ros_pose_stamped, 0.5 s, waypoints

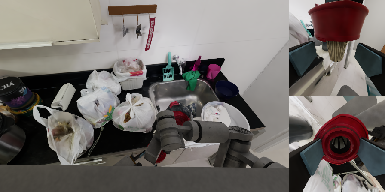R 277 -63 391, 1 1 -100, -87 49 0, 58. L 253 -31 323, 63 -77 -4, -78 -63 0, 72. Base. Camera 70 -1 1014, 64 -1 -77, 1 -100 1
right_pose: {position: {x: 0.2774, y: -0.0631, z: 0.3910}, orientation: {x: -0.505, y: 0.863, z: 0.002, w: 0.004}}
right_gripper: {position: 0.0583}
left_pose: {position: {x: 0.2531, y: -0.0313, z: 0.3226}, orientation: {x: 0.651, y: -0.310, z: 0.626, w: 0.296}}
left_gripper: {position: 0.0724}
base: {forward: 0.0000, left: 0.0000, turn_left: 0.000}

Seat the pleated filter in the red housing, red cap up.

right_pose: {position: {x: 0.2777, y: -0.0657, z: 0.3914}, orientation: {x: -0.504, y: 0.864, z: -0.002, w: 0.001}}
right_gripper: {position: 0.0506}
left_pose: {position: {x: 0.1909, y: 0.0692, z: 0.3211}, orientation: {x: 0.658, y: -0.278, z: 0.646, w: 0.270}}
left_gripper: {position: 0.0722}
base: {forward: 0.0000, left: -0.0001, turn_left: 0.000}
